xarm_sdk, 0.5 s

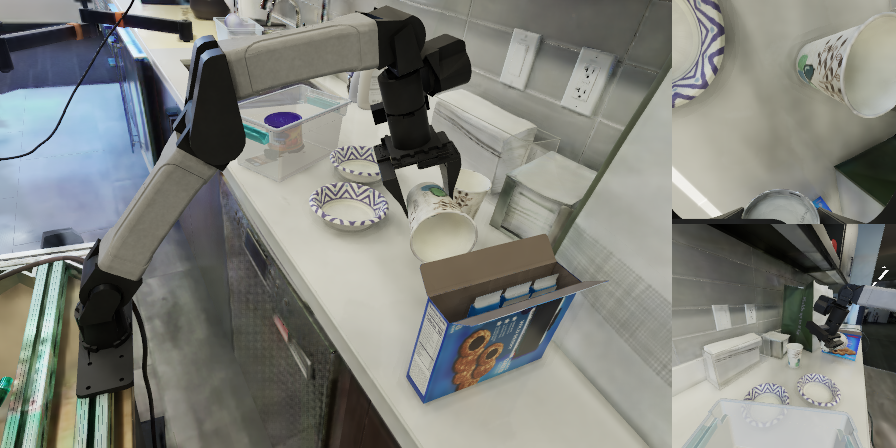R 476 -66 129, 35 -10 -93, 88 -31 36, 63. Camera 111 -522 463, 35 75 -56, 92 -37 9
arm.set_servo_cartesian([475.7, -65.8, 128.5, 158.9, -1.2, 71.0])
arm.set_gripper_position(723)

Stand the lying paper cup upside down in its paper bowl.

arm.set_servo_cartesian([536.3, 0.2, 243.2, 132.7, -25.4, 72.8])
arm.set_gripper_position(716)
